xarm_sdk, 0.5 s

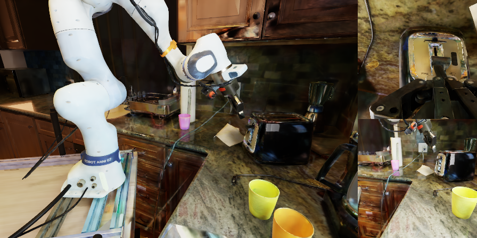R 552 31 194, 46 -9 -88, 16 99 -2, 0. Camera 173 -624 422, 16 93 -32, 99 -17 0
arm.set_servo_cartesian([552.5, 31.1, 193.6, -178.7, 27.9, 171.7])
arm.set_gripper_position(4)

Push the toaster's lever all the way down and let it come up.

arm.set_servo_cartesian([577.9, 32.3, 187.0, -180.7, 27.8, 169.8])
arm.set_gripper_position(1)
